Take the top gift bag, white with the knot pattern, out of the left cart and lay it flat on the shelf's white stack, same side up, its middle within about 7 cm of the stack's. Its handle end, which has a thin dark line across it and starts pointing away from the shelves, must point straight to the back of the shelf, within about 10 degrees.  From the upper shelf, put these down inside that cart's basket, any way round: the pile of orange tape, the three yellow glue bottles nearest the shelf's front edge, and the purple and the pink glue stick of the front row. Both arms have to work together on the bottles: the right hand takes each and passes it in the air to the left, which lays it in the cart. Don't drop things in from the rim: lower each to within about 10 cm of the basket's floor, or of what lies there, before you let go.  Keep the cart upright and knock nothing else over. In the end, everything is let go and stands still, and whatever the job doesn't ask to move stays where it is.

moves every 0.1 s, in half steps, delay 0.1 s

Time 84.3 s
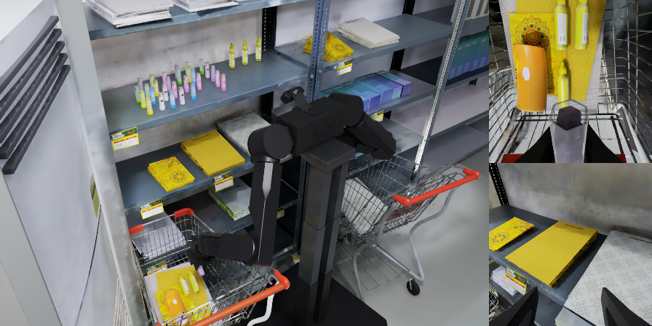C534 R538750693411520540541500591055e657752672 L452842555485598511591510541022e503753500

L524656452478496495490
L527656449478498495490
L526642454481498495490
L526626457482496493490
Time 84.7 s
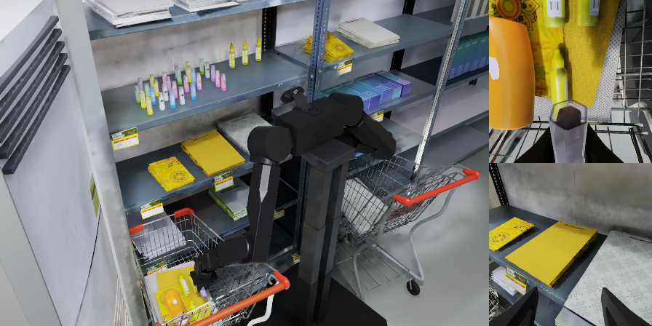C534 R538750693411520540541500591055e657752672 L454869549483599502590515540022e499763512

L520606467487498494490
L519594474490498494490
L518556476491498495490
L519526474490498494490
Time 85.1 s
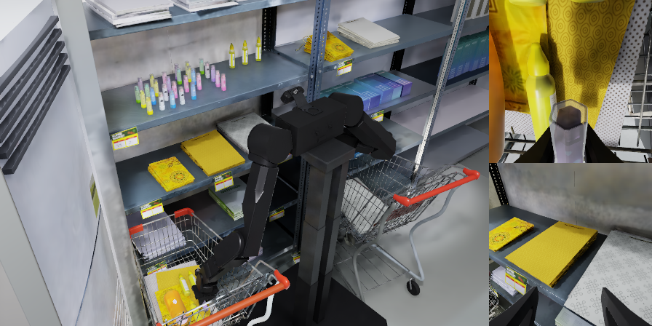C534 R538750693411520540541500591055e657752672 L454886548484599499590515541022e493771526

L515510479493502496490
L514508480494502498490
L513508482
L513506485
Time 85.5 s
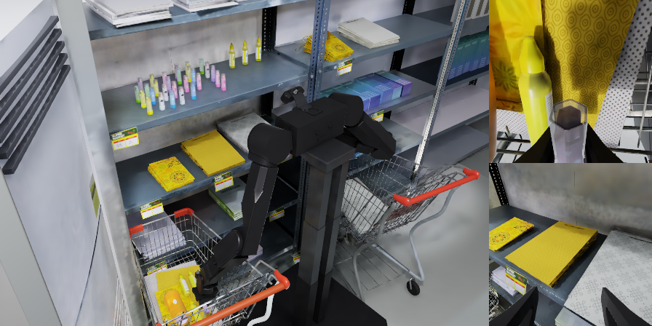C534 R538750693411520540541500591055e657752672 L455888546485599497590515541022e492772528

L512506486
L508504494
L507504495
L504502498
